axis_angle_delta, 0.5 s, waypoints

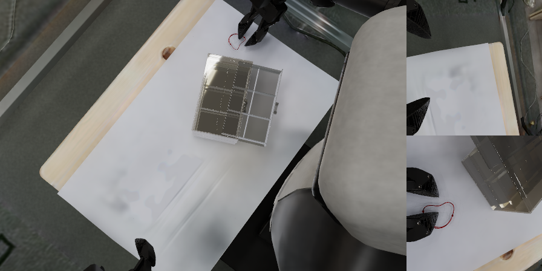R 367 -336 23, 14 52 -85, 97 -26 0, 25. L 266 341 199, 53 -15 -83, -27 -96 0, 92. Camera 198 108 981, 9 -13 -99, -80 -60 0

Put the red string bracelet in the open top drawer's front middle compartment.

right position: 0.1 0.0 -0.8; rotation: -0.78 0.54 -0.32 0.2; gripper: 2.6
